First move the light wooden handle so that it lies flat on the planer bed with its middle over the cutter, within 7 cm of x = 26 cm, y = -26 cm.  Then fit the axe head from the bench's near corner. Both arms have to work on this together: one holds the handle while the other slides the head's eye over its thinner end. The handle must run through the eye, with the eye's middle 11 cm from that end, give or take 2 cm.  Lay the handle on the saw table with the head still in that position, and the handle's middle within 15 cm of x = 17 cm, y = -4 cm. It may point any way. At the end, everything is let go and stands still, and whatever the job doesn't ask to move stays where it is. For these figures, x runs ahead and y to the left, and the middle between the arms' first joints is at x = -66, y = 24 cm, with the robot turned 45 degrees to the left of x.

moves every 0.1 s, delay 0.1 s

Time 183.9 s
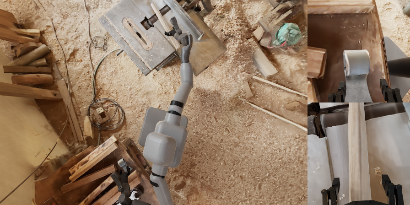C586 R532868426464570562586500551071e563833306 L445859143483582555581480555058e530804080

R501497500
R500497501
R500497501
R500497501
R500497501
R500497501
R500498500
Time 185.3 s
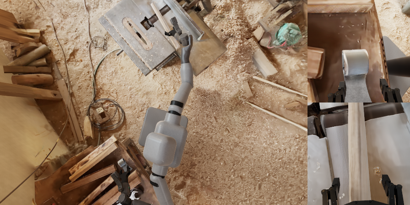C586 R532868426464570562586500551071e563833306 L446859144484582555581479555058e530804080

R499505500
R499505500
R499505500
R499506500
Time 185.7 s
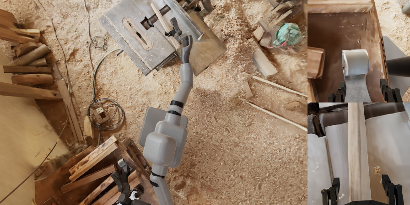C586 R532869426464569562586500551071e563834305 L446859144484582555581479555058e530804080

R499506500
R499505500
R499505500
R499505500
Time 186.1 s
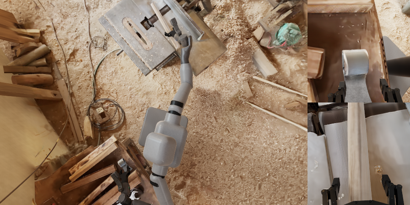C586 R532871426464569562586500551071e562834305 L446859144484582555581479555058e530804080

R498505499
R498505499
R498505500
R499504501
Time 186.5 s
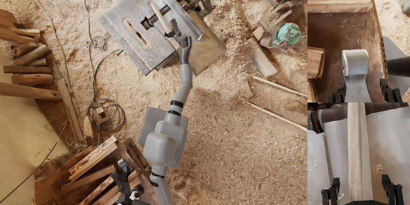C586 R532873425464570562586500551071e562835305 L446859144484582555581479555058e530804080

R499505500
R499505500
R499504500
R499504500
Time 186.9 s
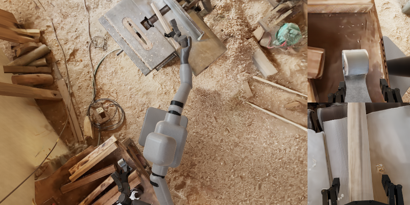C586 R532874426464570562586500551071e562835305 L446859144484582555581479555058e530804080

R499504500
R499504500
R499504500
R499504500
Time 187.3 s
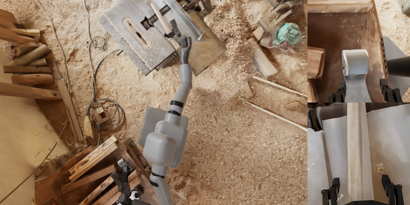C586 R532876426464570562586500551071e562835305 L446859144484582555581479555058e530804080

R499504500
R499504500
R499504500
R499504500
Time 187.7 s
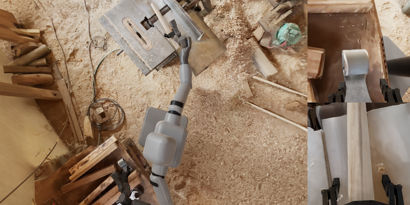C586 R532876426464569562586500551071e561836305 L446859144484582555581479555058e530804080

R500500500
hold
hold
hold
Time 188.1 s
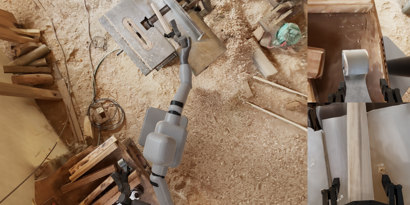C586 R532876426464569562586500551071e561835305 L446859144484582555581479555058e530804080

hold
R500500500500500500460
R500500500500500500460
R500500500500500500460
R500501500500500500460
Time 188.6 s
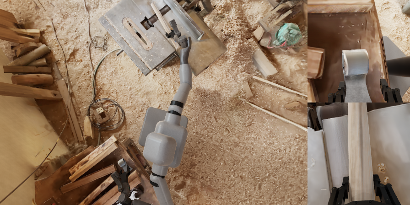C586 R532876426463569562586500551039e561835305 L446859144484582555581479555058e530804080

R500501500500500500461
R500500501501500500461
R500500501500500500461
R495494509
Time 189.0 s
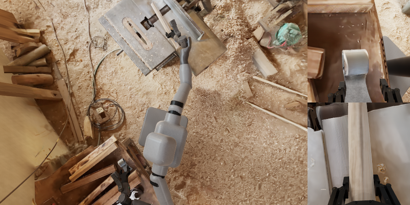C586 R532876426463569562586500551039e561834306 L446859144484582555581479555058e530804080

R489488517
R488489518501498500490
R489491515502497501490
R491494512501497501490
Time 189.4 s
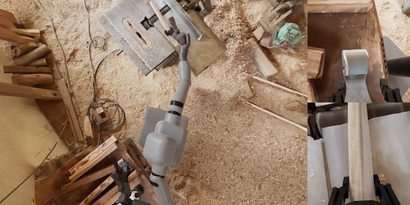C586 R529875431463570561585500552039e558831310 L446859144484582555581479555058e530804080

R491493511
R492493510501498501490
R493493509
R493494508501498501490
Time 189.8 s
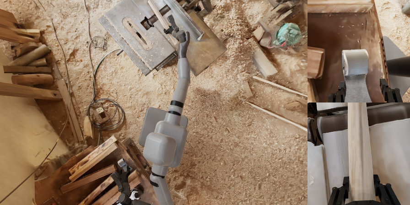C586 R527875434462571560584500554039e556827314 L446859144484582555581479555058e530804080

R493495508
R493495508
R494495507
R494495507
